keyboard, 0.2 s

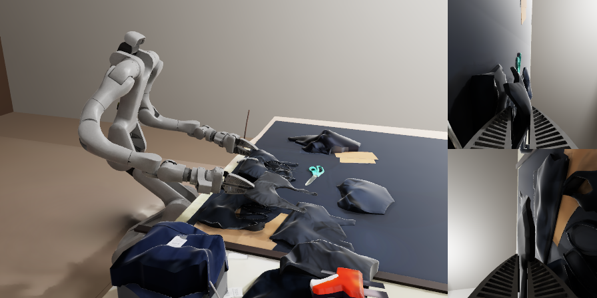R 104 709 1498, 98 17 -9, -17 98 3, 10. L 161 762 2049, 83 14 -54, 15 -99 -4, 24. Base. Camera 828, 0 34 94, 100 0 0

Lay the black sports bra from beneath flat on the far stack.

R> d18 f3 s18 i1 x10 L> a1 f1 w1 i1 x24
